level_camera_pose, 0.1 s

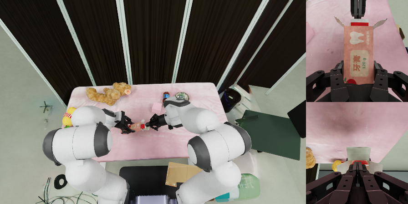R -11 1022 512, -83 56 -1, 2 1 -100, 1. L -118 1064 507, 74 68 2, 3 0 -100, 43. Camera 1197, 2 82 57, 100 -2 0
R497755378417556499502501400001 L471766377574568502503500400043

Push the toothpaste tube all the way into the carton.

R496757378417556498503500400000 L471766377574567502503500400003
